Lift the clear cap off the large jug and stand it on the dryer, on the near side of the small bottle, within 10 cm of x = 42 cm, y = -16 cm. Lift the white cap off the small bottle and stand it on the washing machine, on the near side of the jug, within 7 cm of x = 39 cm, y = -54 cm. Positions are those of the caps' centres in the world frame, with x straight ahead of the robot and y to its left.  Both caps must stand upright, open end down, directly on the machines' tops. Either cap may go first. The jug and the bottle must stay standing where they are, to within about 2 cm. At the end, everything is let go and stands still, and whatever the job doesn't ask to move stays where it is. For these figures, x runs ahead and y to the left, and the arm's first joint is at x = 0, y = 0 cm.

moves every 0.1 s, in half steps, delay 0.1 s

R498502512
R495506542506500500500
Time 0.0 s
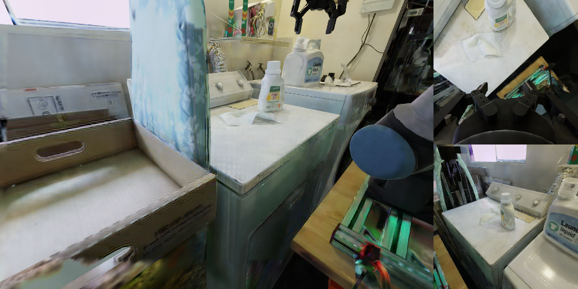C526 R572485407499600498600501497085

R491512588512500500500
R489520642522500499500
R488528690528502499500
R490538730534502499500
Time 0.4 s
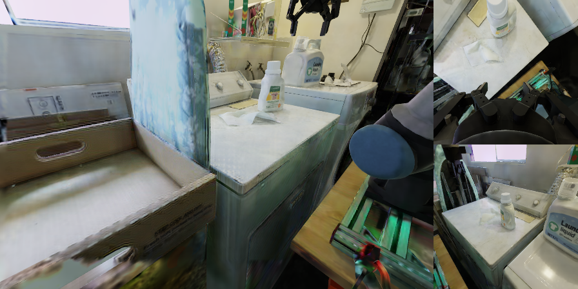C526 R571486416499600503600501498085

R493544752538502499500
R497538700530502499500
R501540700530502497500
R507542694530502497500
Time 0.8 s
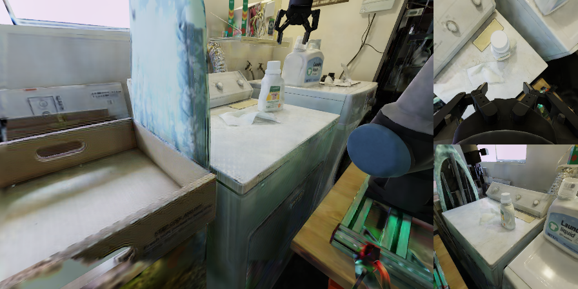C526 R570490443499599517600501497085

R510544690530504497500
R512544674528504497500
R511536636522502497500
R509526590514502498500
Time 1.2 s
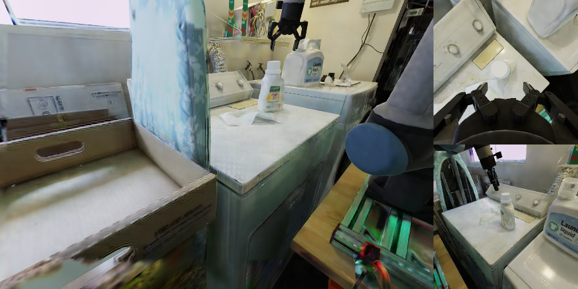C526 R570495465500596529600501496085

R506516552508502498500
R505510528
R504506514
R504504508
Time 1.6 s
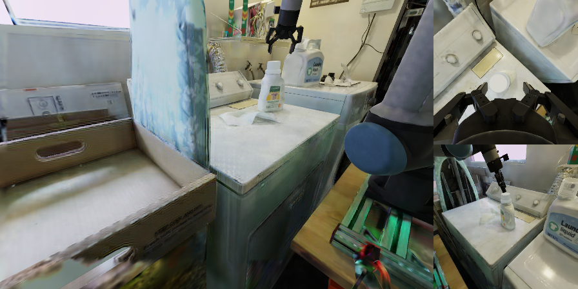C526 R571497473501594534600500495085

R502504504
R502504502
hold
hold
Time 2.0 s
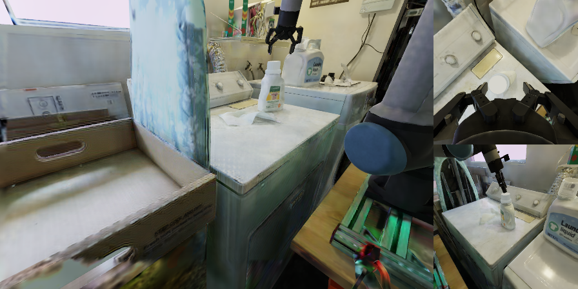C526 R571497474502594534600500495085

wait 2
R490508500
R482516503
R474524503
R468530503
R466532503
R470528503
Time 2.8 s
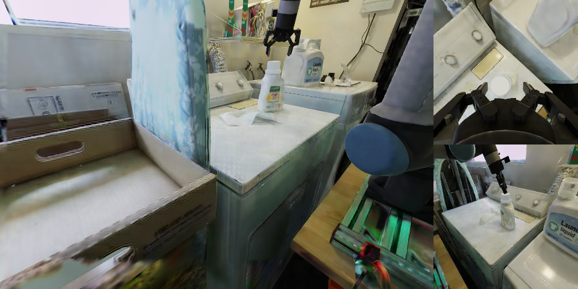C526 R569499475502594534600500495085

R476528503
R484530501
R490532498
R494532498
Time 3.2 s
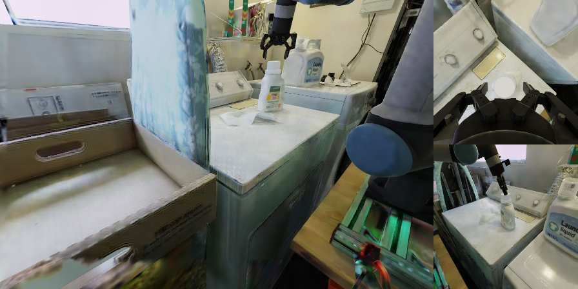C526 R566503475502594534600500495085

R496532498
R498530498
R498526498
R498520498
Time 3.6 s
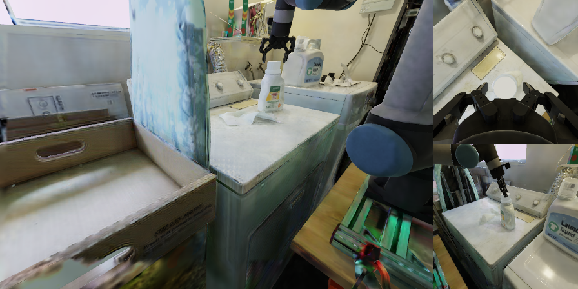C526 R566506475502594534600500495085

R498518498
R498518496
R498516496
R498514496
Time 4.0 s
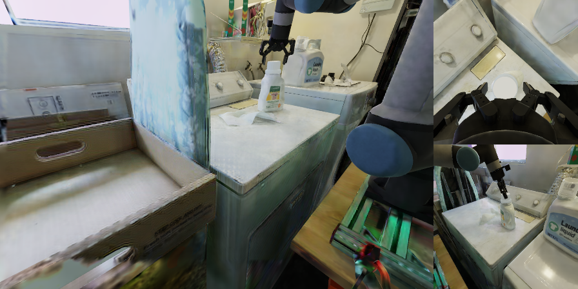C526 R566508475502594534600500495085

R498512498
R498508498500498500460
R498506498500498500460
R498504498500498500460
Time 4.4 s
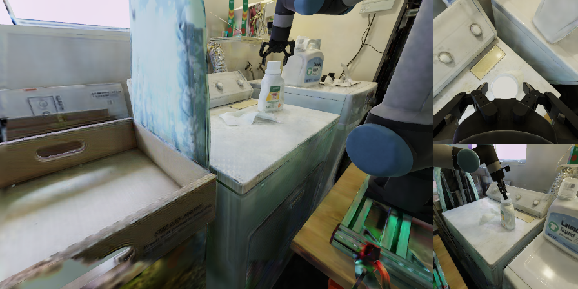C526 R566509475502594534600500495085

R498504498
R498502498500500500460
R498502498500500500460
R498502498500500500460
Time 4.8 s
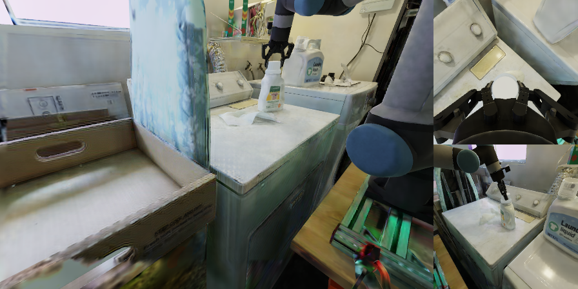C526 R566510475502594534600500495054

R498502498500500500460
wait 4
R500496498
R500492498
R500486498
R500482498
R500476500
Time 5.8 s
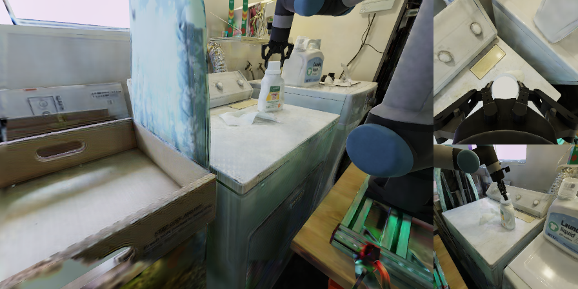C526 R566510475502594534600500495054

R500470502
R500472502
R500476502
R500480502
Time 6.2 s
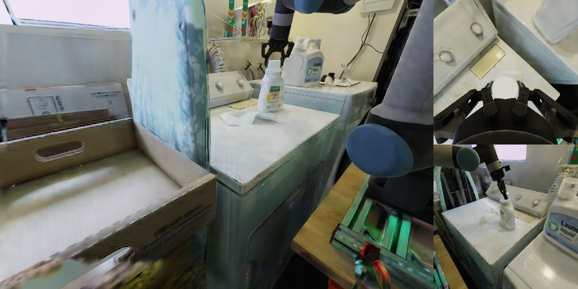C526 R565508475502594533600500495054

R500484502
R500486500
R500492500
R500496500
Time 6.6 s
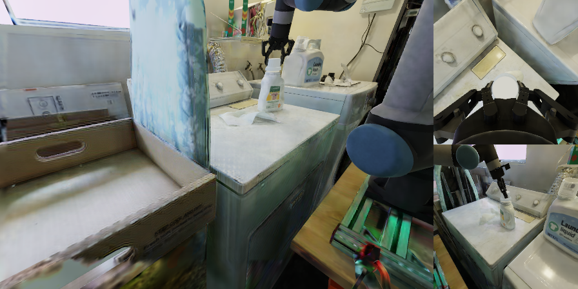C526 R565506475502594534600500495054

hold
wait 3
R500484500
R500464500
R500428500
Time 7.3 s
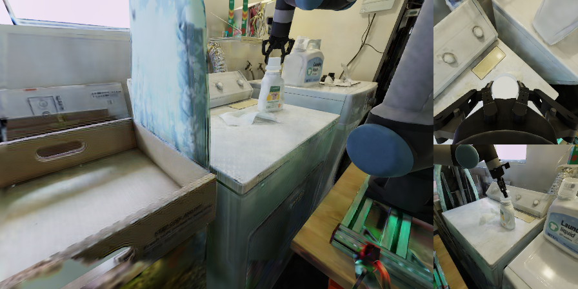C526 R565505475502594534600500495054

R500394500
R514392504
R528398507
R542416513
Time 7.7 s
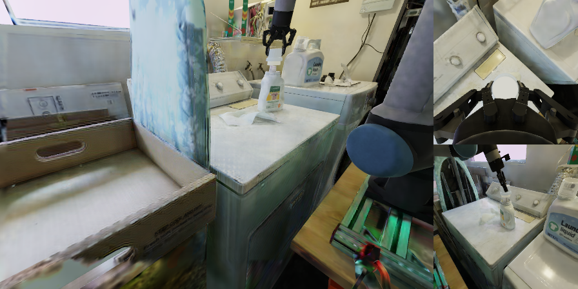C526 R565497475502594534600500495054

R553432514
R544452513
R532470509
R518484505
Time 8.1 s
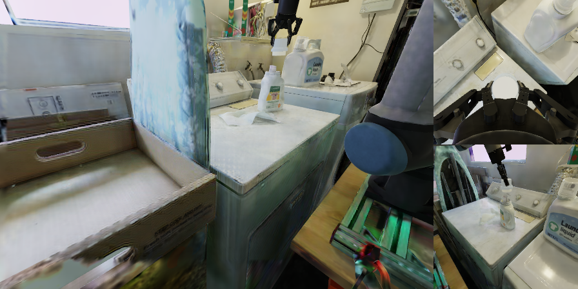C526 R571487477502594534600500495054

R510492502
R504496502
hold
hold
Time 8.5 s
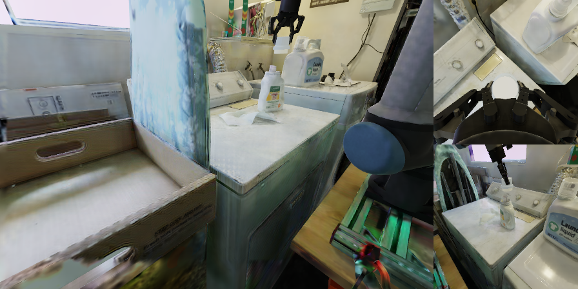C526 R572485477502594534600500495054

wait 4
R516510513
R564538548498502500490
R635576595
R723622637494502500490
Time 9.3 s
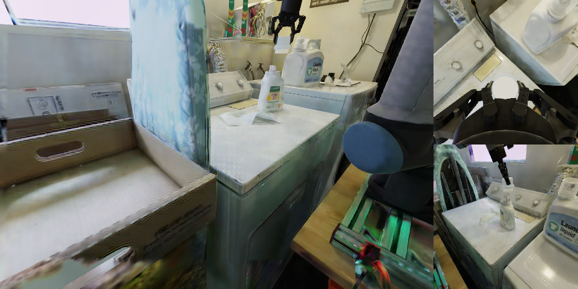C526 R574485478502594534600500495054

R698610619
R764638627
R705608589
R769634589
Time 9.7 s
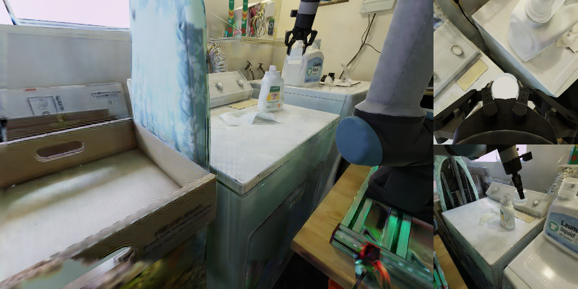C526 R600498494502594533600500494054

R710606561
R766628553500502500490
R705600533
R743616522
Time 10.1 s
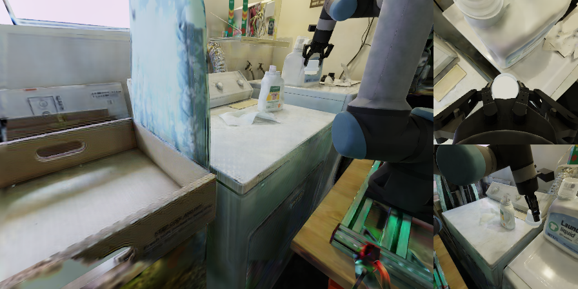C526 R629511503502595533600500494054

R683590512
R694594501502502500490
R664580494
R620562492
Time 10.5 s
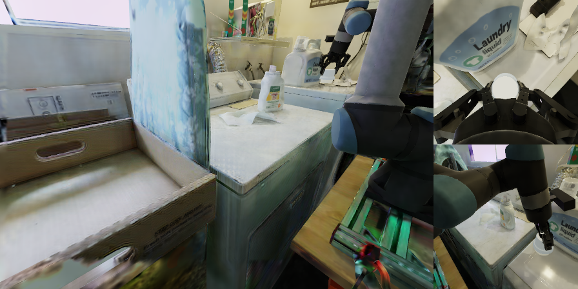C526 R651521506502594533600500493054

R578544493
R542528495
R520520497
R508514498
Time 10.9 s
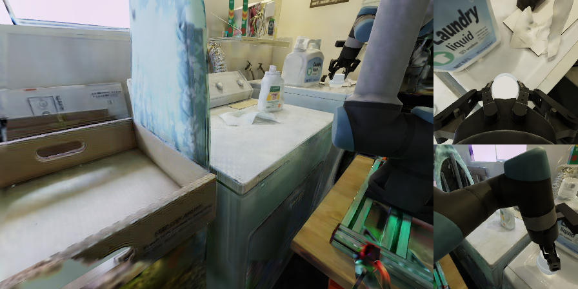C526 R665527505503594534600500493054

R504512498
R502510500
R500508500
R498504500
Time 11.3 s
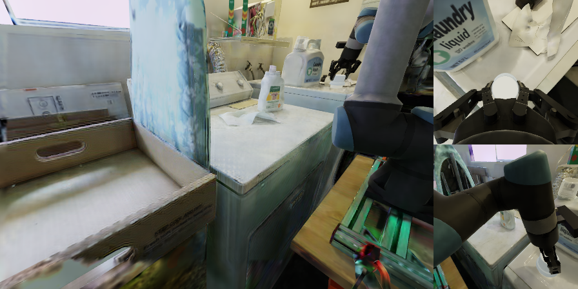C526 R666528505502594534600500493054

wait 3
R498500500
R498502500
R500504500
R500506500
R500506500
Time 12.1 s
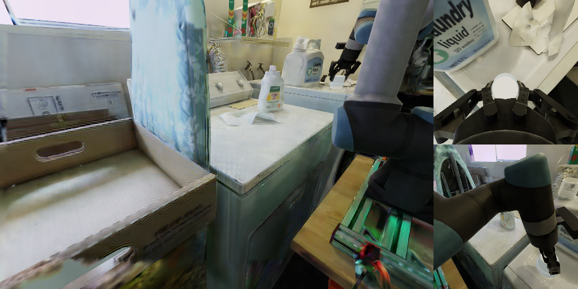C526 R666529505502594534600500493054

R500508500
R500508500
R500508500
R500510500
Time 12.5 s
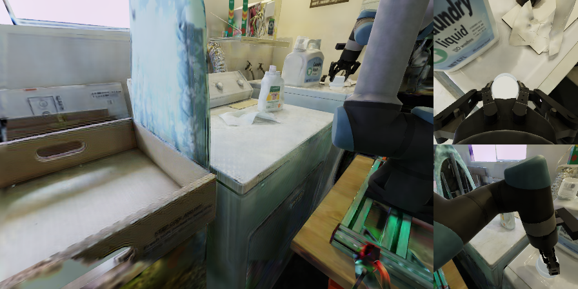C526 R666530505502594534600500493054

R500510500
R500508500
R500500500
hold
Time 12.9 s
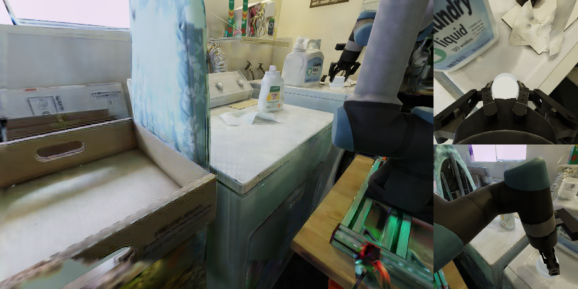C526 R666530505503594534600500493054

hold
hold
R500500500500500500530
R500500500500500500530
R500500500500500500530
